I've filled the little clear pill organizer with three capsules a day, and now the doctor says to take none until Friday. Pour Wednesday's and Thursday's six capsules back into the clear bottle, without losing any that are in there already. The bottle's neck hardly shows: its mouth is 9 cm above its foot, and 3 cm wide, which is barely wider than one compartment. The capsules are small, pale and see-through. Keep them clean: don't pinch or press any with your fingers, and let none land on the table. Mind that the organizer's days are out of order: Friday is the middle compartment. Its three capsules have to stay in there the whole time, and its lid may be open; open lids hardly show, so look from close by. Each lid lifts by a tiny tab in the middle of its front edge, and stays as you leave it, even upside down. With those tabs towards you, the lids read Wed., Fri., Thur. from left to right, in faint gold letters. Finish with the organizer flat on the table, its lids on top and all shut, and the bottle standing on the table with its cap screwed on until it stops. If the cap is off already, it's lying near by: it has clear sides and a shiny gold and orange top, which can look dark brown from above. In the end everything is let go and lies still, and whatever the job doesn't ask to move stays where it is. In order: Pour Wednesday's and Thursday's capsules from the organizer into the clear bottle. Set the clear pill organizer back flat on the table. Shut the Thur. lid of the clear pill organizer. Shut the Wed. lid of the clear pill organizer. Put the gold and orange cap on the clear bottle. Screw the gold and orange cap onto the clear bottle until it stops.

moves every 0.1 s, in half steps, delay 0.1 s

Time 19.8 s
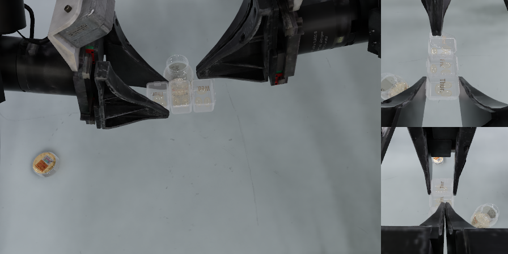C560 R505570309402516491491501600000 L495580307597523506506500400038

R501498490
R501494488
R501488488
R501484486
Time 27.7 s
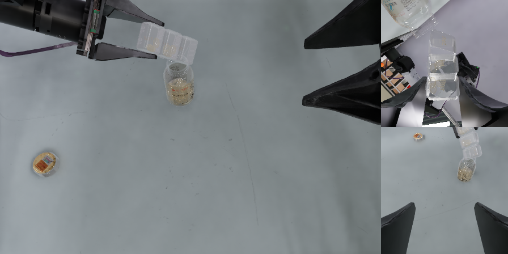C560 R535568308404522517517500598076 L490580330590544504524443579038

L500496506
L500496504
L502498502
L502498500
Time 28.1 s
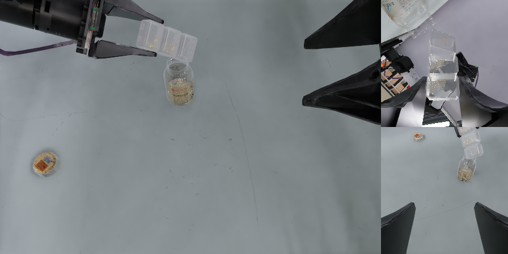C560 R535568308404522517517500598076 L490579331590543505523443578038

L500500500
hold
L500494498508504501490
L500486496514506501490
L500480494518508501490
L501478490522510504490
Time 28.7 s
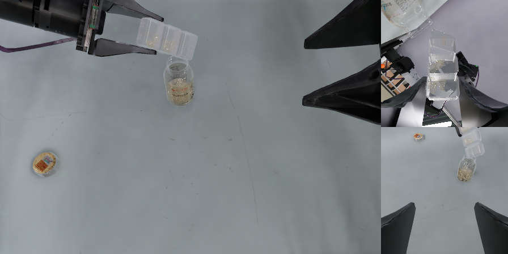C560 R535568308404522517517500598076 L490579331590543505524440577038

L499478486530516502490
L497478484540520503490
L495480482548522502490
L496484480552524502490
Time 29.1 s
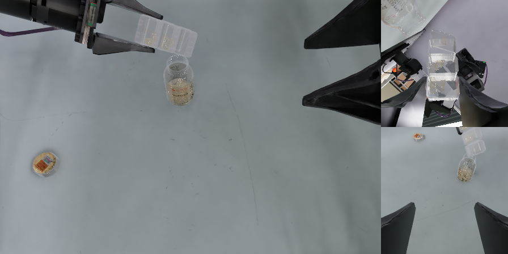C560 R535568308404522517517500598076 L490577331590543505529432567038

L496484478556526503490
L498480478558526501490
L498478476560528501490
L498474476560528499490
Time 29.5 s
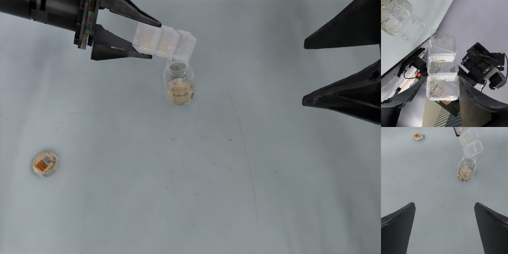C560 R535568308404522517517500598076 L490578330590542505535420548038

L498474474562528499490
L500472472564526499490
L503470468566524499490
L505470466566524499490
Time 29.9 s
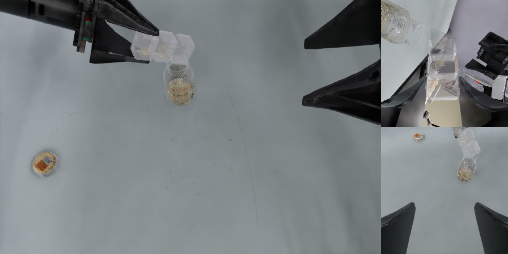C560 R535568308404522517517500598076 L489579328591541505539410521038

L509474465566524499490
L513478467568526500490
L513484465566526499490
L515484467566524497490
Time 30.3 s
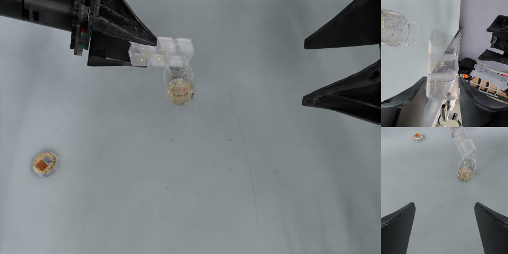C560 R535568308404522517517500598076 L489578325591540506540408497038

L513484469568524498490
L513482469568524498490
L512480471570524498490
L512480471570524498490
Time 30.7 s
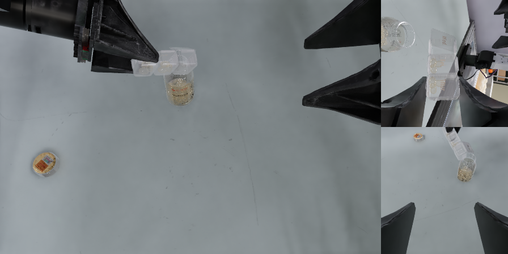C560 R535568308404522517517500598076 L490580322592538507538412470038

L513482469568524498490
L514484471568524498490
L514484471568522498490
L512486471568522498490
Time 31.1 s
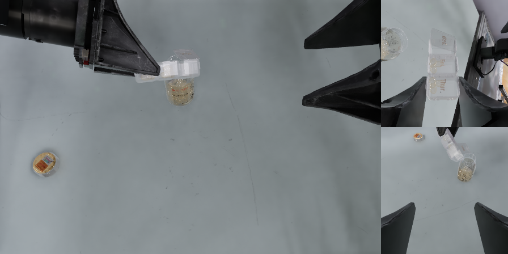C560 R535568308404522517517500598076 L491580318593535508533423445038

L512484471568522498490
L512482473570522498490
L512484473570522498490
L512486471568524498490
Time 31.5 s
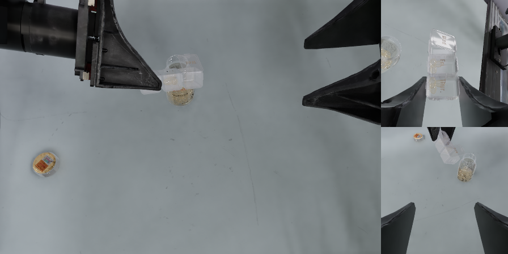C560 R535568308404522517517500598076 L492581315594532508527440425038

L512486473568524498490
L512488473568522500490
R478518502500490498500 L510488471566522499490
R454536504500478498500 L510488471564520499490
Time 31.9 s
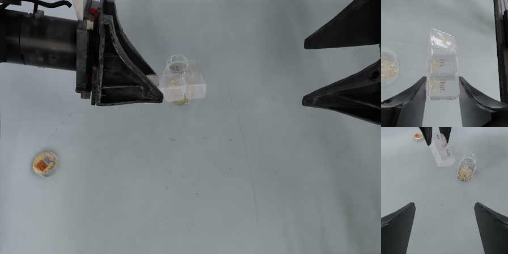C560 R535568308404522517517500598076 L493581312595530507518462409038

R449542506500476500500 L510486479552516498490
R439542511504470500500 L510488479552516498490
R434528517512466503500 L510490477552518498490
R442510519516470503500 L508490477546516498490
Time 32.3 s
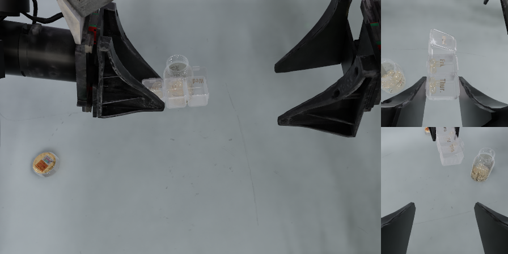C560 R527577308403524503504506600076 L494582310596528506510485402038

R435508513514476503505 L508486479534512499490
R435506505510486503505 L505484484524506498490
R445496506510490505500 L505486486516504499490
R445496508506496502500 L503488484512504499490
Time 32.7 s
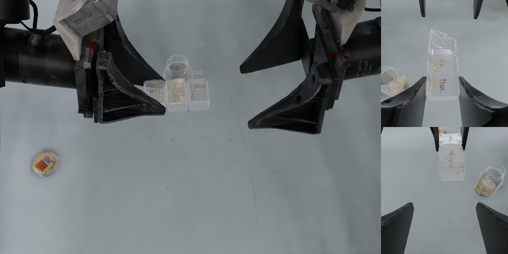C560 R518579308403523493493502600081 L494581309596527505507495400038

R453502510 L503490484510504501490
R451504508 L503490486508502501490
R461508509 L503494492
R469510514500506498500
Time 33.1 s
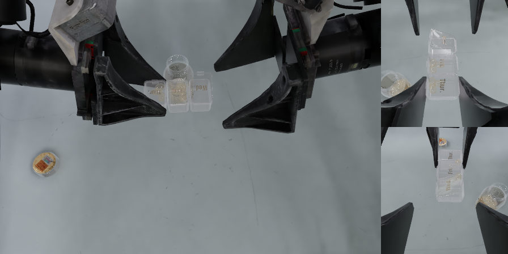C560 R511578307403521490490500599081 L495579307596526505505500400038

R477510516500508496500 L498506502
R475512512500508496500 L498508502
R473512510498506496500 L498506504
R475512510500506496500 L498506504
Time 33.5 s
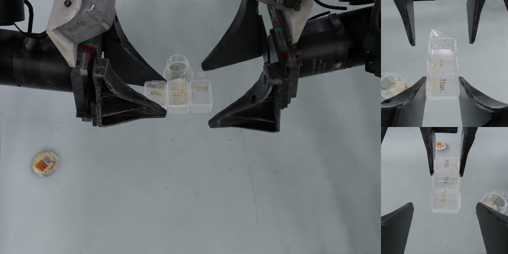C560 R507578307403521490490500599081 L495579307596526504504500400038

R477512512498506496500 L498506504
R477510512500506496500 L498506504
R481508512500506498500 L498506504
R487506513502506498500 L500506504
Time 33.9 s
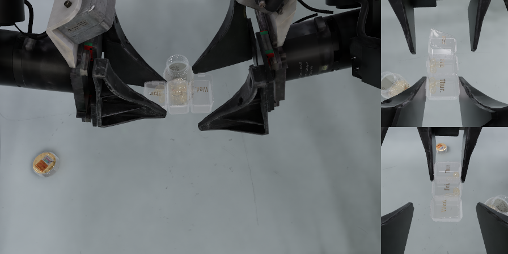C560 R504579307403521490490501599081 L495579307596526504504500400038

R491504515502508498500 L500504504
R495506514502506498500 L500504502
R495508512502506496500 L500504502
R495508510500506496500
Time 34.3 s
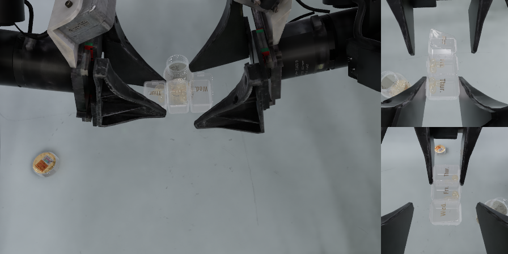C560 R503578308403521491491500600081 L495579307596527505505501400038

R495508508
R498506506
R500504506
hold
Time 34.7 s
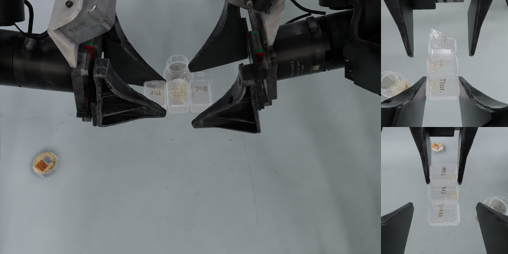C560 R503579308403522493493501600081 L495579307596527505505501400038

hold
hold
hold
hold
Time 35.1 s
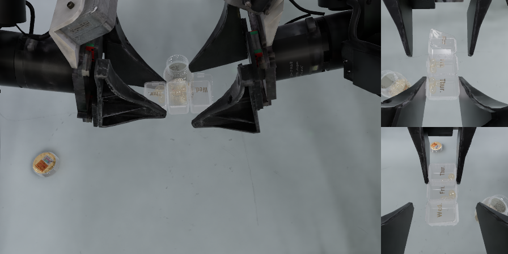C560 R503580309403523493493501600081 L495580307596527505505500400038

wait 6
R500498498502498502485
R500498496502498502485
R500498496502498502474
R501498492500498500484
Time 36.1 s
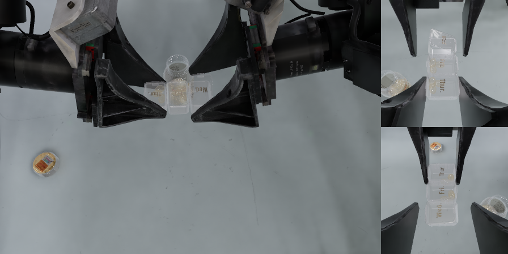C560 R503579309403522493493500600065 L495580307596527505505500400038

R503500492500498500460
R503500492500498500460
R503500492500500500460
R502500496500500500463 L500500496
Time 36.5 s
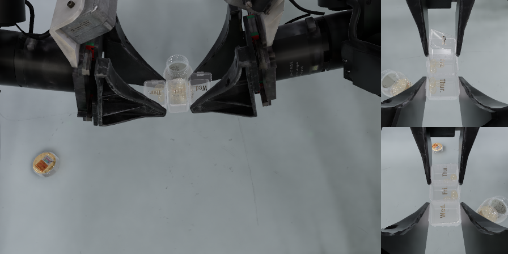C560 R503579308403522493493501600038 L495580308596527506506501400038

R502500496500500500463 L500498496
R502500496500500500463 L500500496
R502500496 L500500496498502498518
R502500496 L500498496498502498518
R502500496 L500498496500502498518
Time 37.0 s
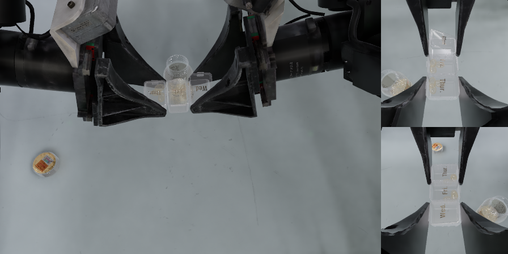C560 R503580308403522493493501600038 L495580308596527506506500400045

R500496498
R500492500
R500494500
R500496500
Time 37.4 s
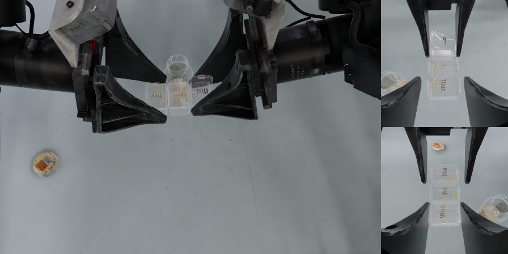C560 R503580308403522493493501600038 L495580307596526505505500400055

L494496496500498502500
L489494491498496502500
L489492483
L490492477498496504500
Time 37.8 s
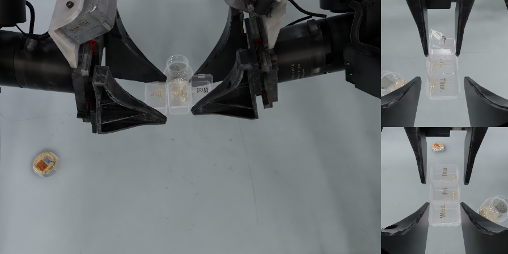C560 R503579308403522493493501600038 L495580307596527504505499400055

L494488471
L496486474502496504500
L496490480502496504500
R500500504 L497496486
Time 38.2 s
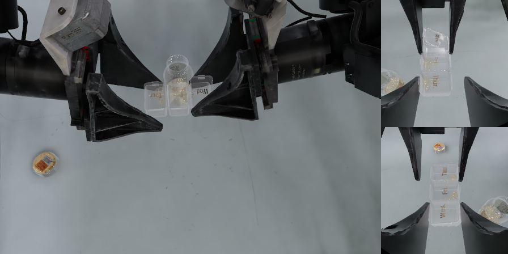C560 R503579307403522492492501600038 L494579304596527505505499400055

R500500506 L501492488
R500500506 L501488488500498502500
R500500506 L501480486
R500500506 L501472484500498500500
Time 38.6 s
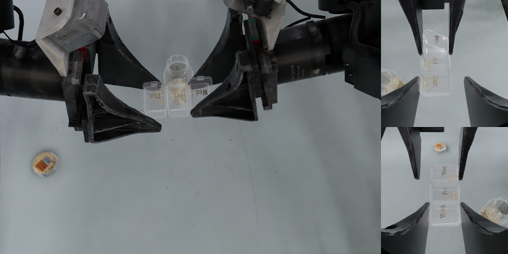C560 R503580307403522491491501600038 L493579304596527505506499400055

R500500506 L501464484500498498500
R500500506 L503460482
R500500506 L506460480500500496500
R500500506 L506460478
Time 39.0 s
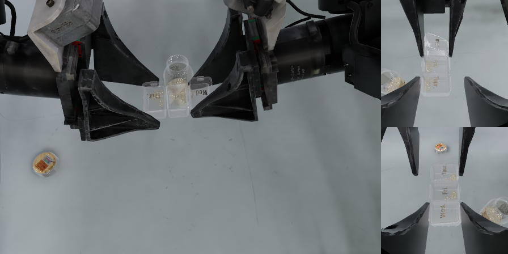C560 R503579307403522491491502600038 L493576303596527507507499400056

R500500506 L506462478500502494500
R500500506 L508462477
L506468495498502494495
L505474514498502494495
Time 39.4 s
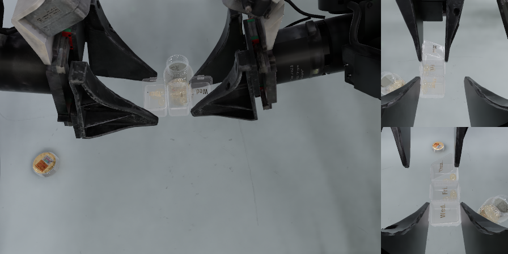C560 R503580308403523493493501600038 L493572302597525508508499400055

R498496498 L501476532500502494491
R498496496 L500474550502502494494
R498496498 L501478542
R498496496 L497482540502500496494
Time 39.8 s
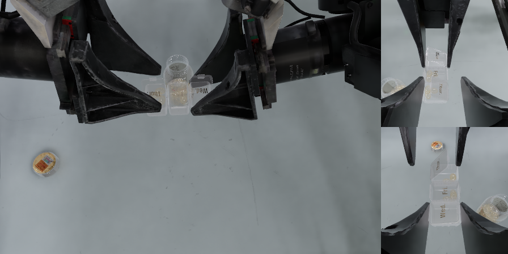C560 R503580308403523493493501600038 L494570306597522505506498400047

R498496496 L497484532502500496494
R498496496 L497484534
R498496496 L497492532
R498498496 L498498526
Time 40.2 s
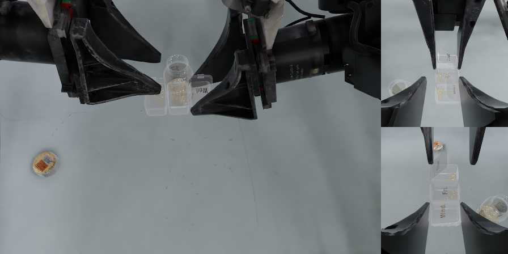C560 R503580308403523493493501600038 L494569310598521505506498400041

L498500520
L498502520
L498502522506498500500
L498502524508498501500
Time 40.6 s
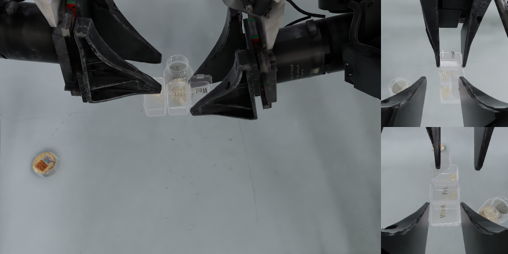C560 R503579307403522492492501600038 L494571311598521504505495400041

L498498522508498501500
L498492522510498501500
L498488520512498501500
L499486518512498501500
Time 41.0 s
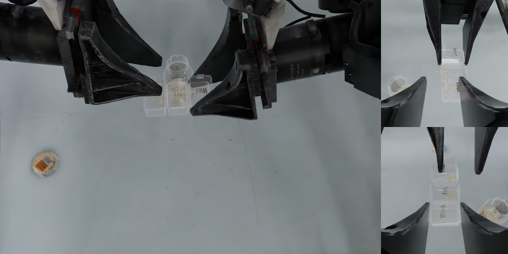C560 R503579307403522492492500600038 L494573311598521504505495400041

L497488516510498501500
L497490516508498501500
L497492514506498500500
L499496510
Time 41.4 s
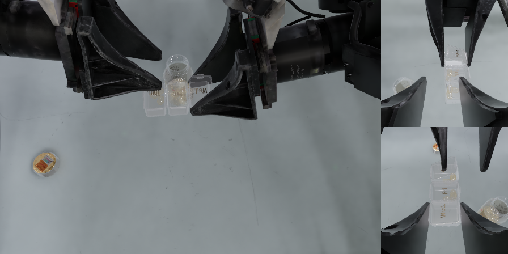C560 R503579307403522492492500600038 L494571313598521505505498400041

L500502504
L500504502
L500504502
hold
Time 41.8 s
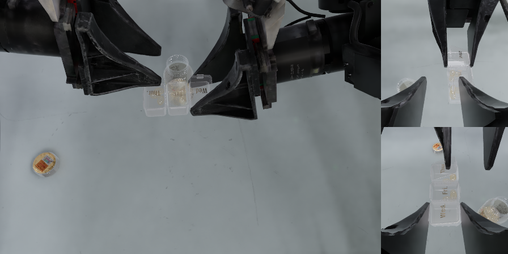C560 R503579307403522492492500600038 L494571313598521505506499400041

hold
hold
hold
L500500500500498500536
L500500500500498500536
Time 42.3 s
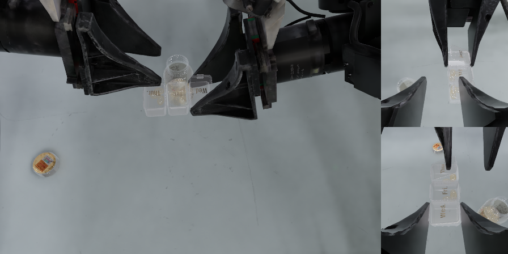C560 R503579307403522492492500600038 L494571314598521506506499400046

L500500500500500500526
hold
hold
hold
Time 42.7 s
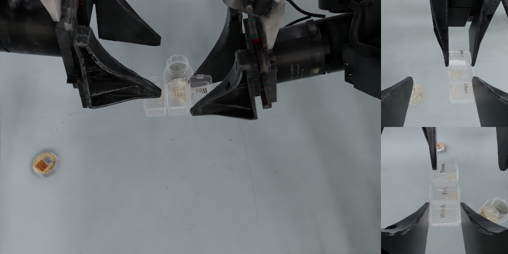C560 R503579307403522492492500600038 L493571314597522506506499400076

hold
L482490497
L464482495
L448472494
L443460489
R503498510486504499490 L436456467504498498475
R506498521470508496490 L430458446506494498475
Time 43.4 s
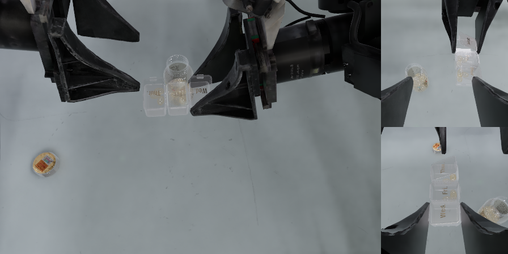C560 R503579307403522492492501600038 L486571316597524510511497401073

R505498518472508496490 L450464444504496496482
R510500519462510495490 L447476437502494496473
R513504513452510494490 L445490439498492498474
R511504509458508495490 L456504446494494498481
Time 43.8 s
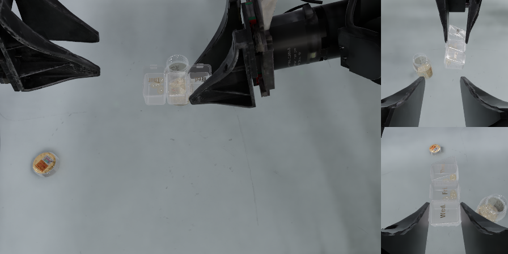C560 R503579311403522494496510599038 L476565312596523517517502402037

R513502511454508494490 L448496446498492498472
R513502507452508494490 L450492444500492498474
R512500505458506497490 L460498445498494498484
R513502509454508494490 L476498456
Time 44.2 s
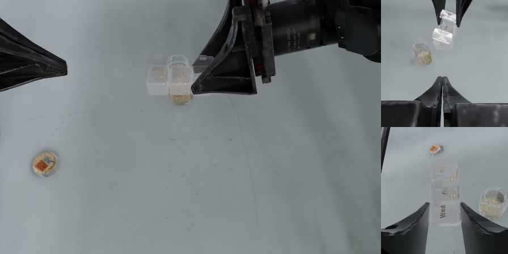C560 R503579315403523495501527596038 L467565307594525525526502403000

R513502509448508494490 L497500466496504496500
R513500515442510493490 L508506471494508496500
R515500517438512495490 L508506475494508496500
R515502513437512491490 L508506477497508494500
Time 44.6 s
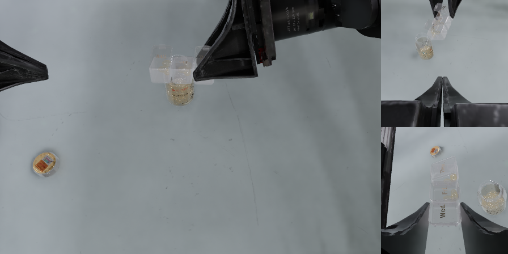C560 R504579320403525495507544589038 L464564305593525528528502404000

R513502511439514487490 L508504479497506494500
R510500503453508488490 L508502481496506496500
R510504499457510484490 L505500486
R510510499462510479490 L503494492
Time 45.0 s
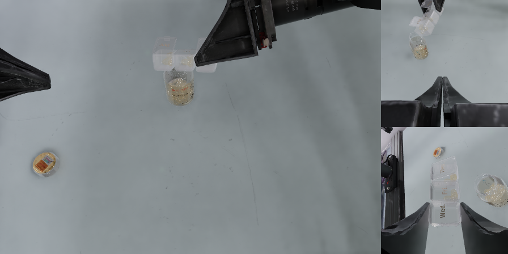C560 R505578323404527494513562577038 L464566303594524525526499404000

R512512505462512477490 L502492496
R511514509462514475490 L500494498
R512518505462514473490 L500496500
R512520505462516471490
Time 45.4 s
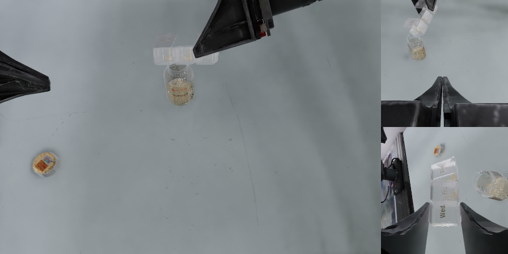C560 R505578326406535494522571567038 L464565302594524524525500403000

R512518499470512477490
R511516493477508484490
R511514487483506489490
R507510489487504491490
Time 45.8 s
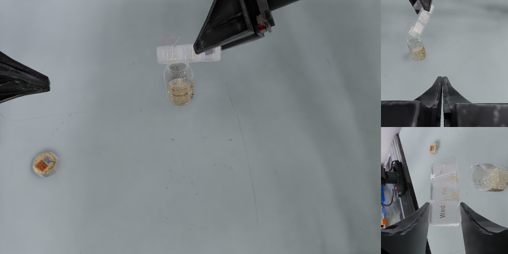C560 R506579327409540494529575560038 L464565302594524524525499403000

R507506493491502493490
R504504494492502495490
R504504496494502496490
R502504496
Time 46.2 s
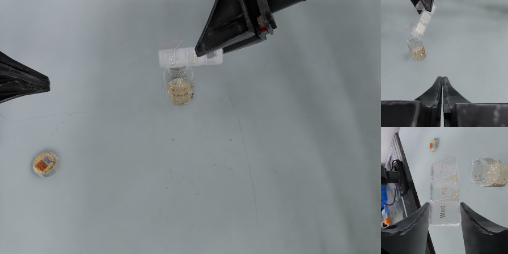C560 R506580326410542494532576557038 L464565302594524524525499403000

R502502498
hold
hold
hold
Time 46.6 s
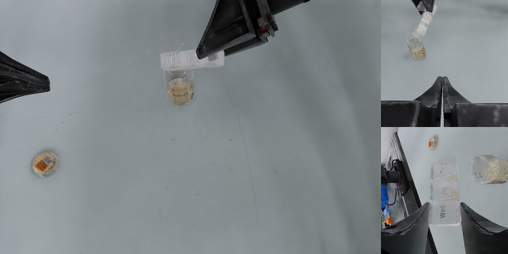C560 R507580326410544494533577555038 L464565302594524524525499403000

hold
R500506502488506501490
R502512504476512500490
R500516506466516499490
R499520508460520499490
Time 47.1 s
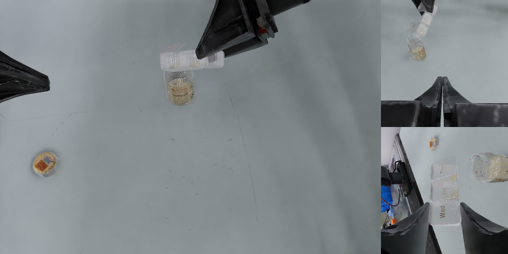C560 R507581325410544493536580547038 L464565302594524524525500403000

R497514508460522499490
R497506508460522501490
R497500508460522501490
R497502508458522501490
